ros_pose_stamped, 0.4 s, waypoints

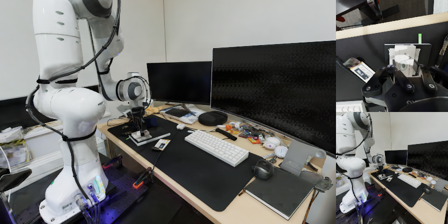R 388 109 53, -1 0 -100, 37 93 0, 49. Camera -225 -551 489, 76 56 -33, 58 -81 -4
pose: {position: {x: 0.3884, y: 0.1088, z: 0.0531}, orientation: {x: -0.188, y: -0.982, z: -0.001, w: 0.003}}
gripper: {position: 0.0491}

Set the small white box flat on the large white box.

pose: {position: {x: 0.3935, y: 0.1082, z: 0.0461}, orientation: {x: -0.191, y: -0.982, z: 0.000, w: 0.001}}
